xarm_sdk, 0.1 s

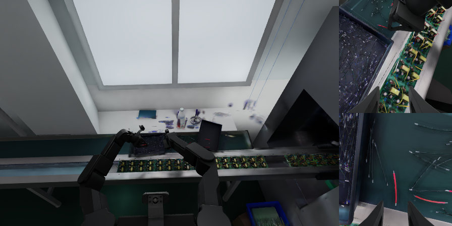R 602 -66 34, 15 4 -99, 28 -96 1, 27. L 558 105 155, 4 -70 -72, -80 -45 39, 33. Camera -109 -54 1141, 70 -1 -72, -3 -100 -2
right.set_servo_cartesian([602.4, -66.5, 34.0, 179.7, -8.9, 16.6])
right.set_gripper_position(230)
left.set_servo_cartesian([557.5, 105.4, 154.9, 151.4, -35.2, -43.2])
left.set_gripper_position(278)

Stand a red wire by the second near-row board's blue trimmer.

right.set_servo_cartesian([602.5, -66.8, 27.6, 179.9, -8.4, 16.0])
right.set_gripper_position(148)
left.set_gripper_position(288)
